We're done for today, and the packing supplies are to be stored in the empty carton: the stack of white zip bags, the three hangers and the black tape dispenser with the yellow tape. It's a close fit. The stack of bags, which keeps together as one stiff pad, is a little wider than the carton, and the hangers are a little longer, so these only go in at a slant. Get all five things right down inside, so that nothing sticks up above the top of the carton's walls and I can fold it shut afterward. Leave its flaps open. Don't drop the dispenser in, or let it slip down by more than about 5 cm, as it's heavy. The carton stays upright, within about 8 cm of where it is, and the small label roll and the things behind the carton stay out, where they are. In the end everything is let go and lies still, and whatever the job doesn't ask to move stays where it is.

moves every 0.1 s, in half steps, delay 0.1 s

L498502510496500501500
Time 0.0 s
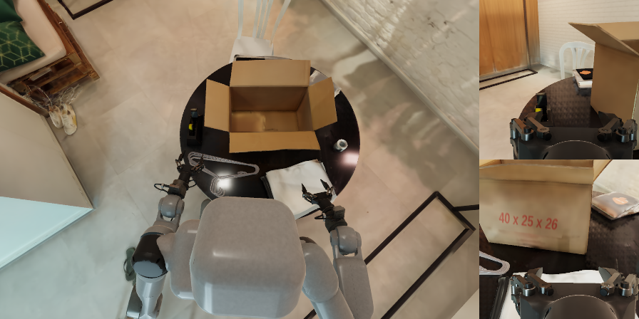C572 R583762308482558580598500522090e588695158 L447762344519528594598500480089e417739188

L495504519490500500500
L490504538484498500500
L486504551480498501500e464536582
L486498551484498500500e456530584
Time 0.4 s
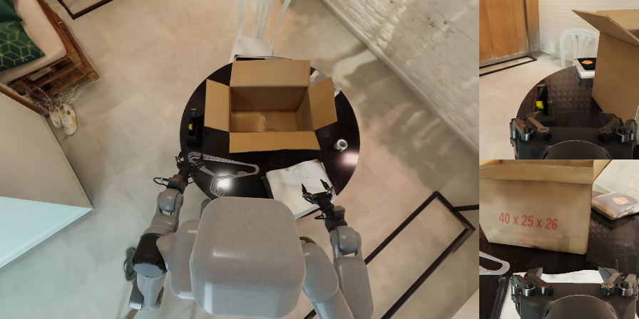C572 R583762308482558580598500522090e588695158 L445765351518540590598497482089e415744197

L490504542486500500500
L495506531488500500500
L492502526490500502500
L493504523490500502500e380458571
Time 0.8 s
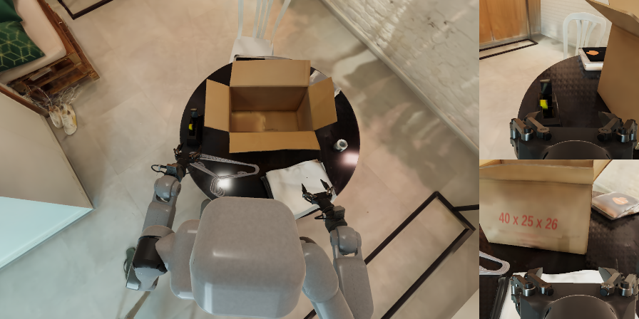C572 R583762308482558580598500522090e588695158 L443765357518548586598495483089e407747210

L494508525488500502500
L494510527486500502500
L493510531486500502500e419450590
L489512536484500504500e422444597
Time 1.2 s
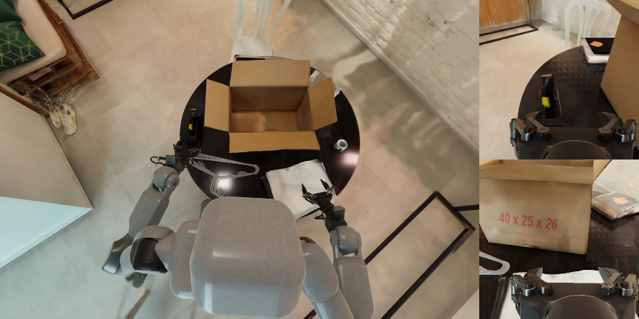C572 R583762308482558580598500522090e588695158 L442767362517556581598493484089e387739225

L488516538483498505500
L488516540481498505500
L490520540479498505500e454436606
L484520543479496507500e464432605
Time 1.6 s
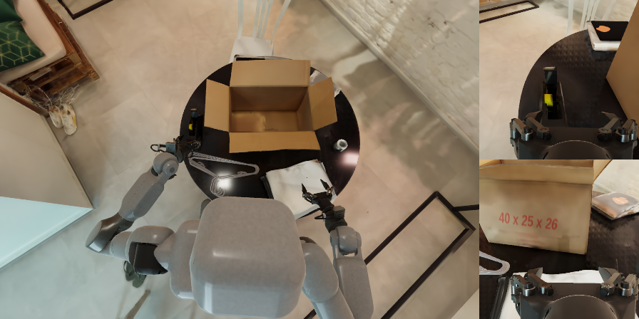C572 R583762308482558580598500522090e588695158 L441770369516567572599492486089e376729245

L486524539479496507500
L488524538479496507500
L487526536479496507500e494440590
L483526537479496507500e497436587
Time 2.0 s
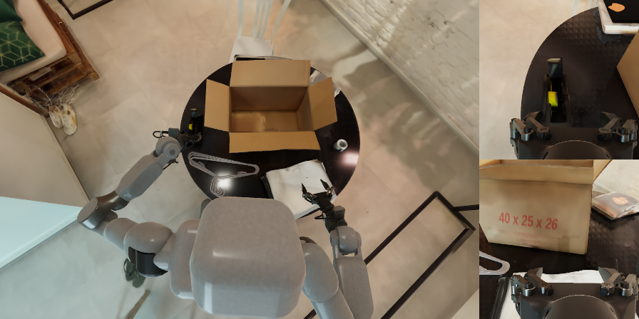C572 R583762308482558580598500522090e588695158 L440776376511580559599493490089e372716266

L481526537479496509500
L485524535481496509500
L490522530483496507500
L489516522489496506500
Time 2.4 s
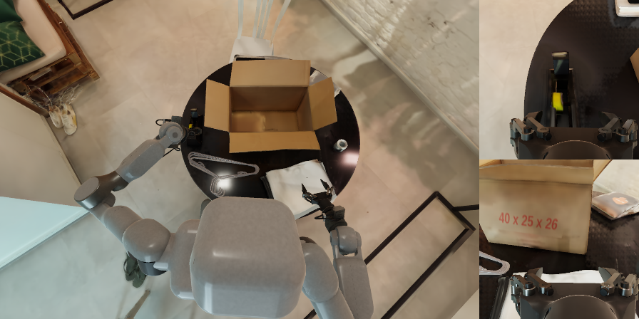C572 R583762308482558580598500522090e588695158 L438781382506588547600496493089e374705281

L489512520491498505500
L494514513490498504500e512460541
L495510517492498503500
L494510513492498503500
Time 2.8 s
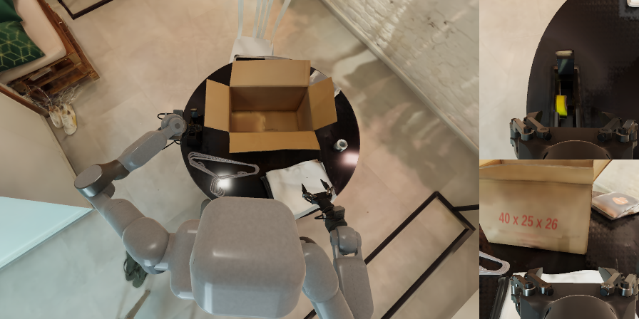C572 R583762308482558580598500522090e588695158 L437783385504591542600498495089e376699289

L497508509494500503500e510470525
L496506511494500503500e510468527
L496508511492498503500
L498508510494498503500
